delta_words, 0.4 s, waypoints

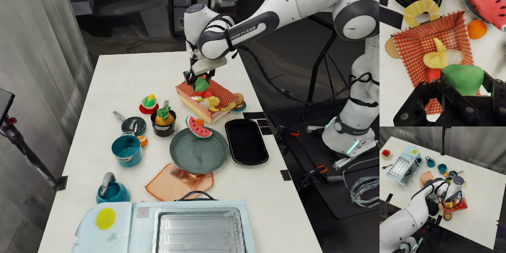R 50 669 851, 9 99 4, -91 10 -41, 65. Camera 843, 0 74 67, 100 0 0

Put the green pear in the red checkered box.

R right 9 down 1 away 61 tipnear 2 cw 5 tipleft 5 close 40
